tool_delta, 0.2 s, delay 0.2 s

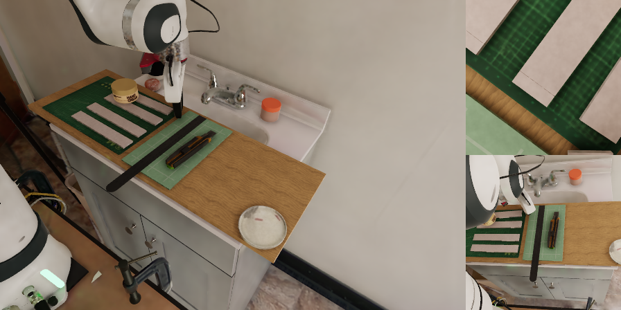R -115 497 683, 2 100 0, -5 0 100, 28. Camera 533, 5 70 72, 100 -7 0

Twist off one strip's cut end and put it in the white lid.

R491494488499502489489
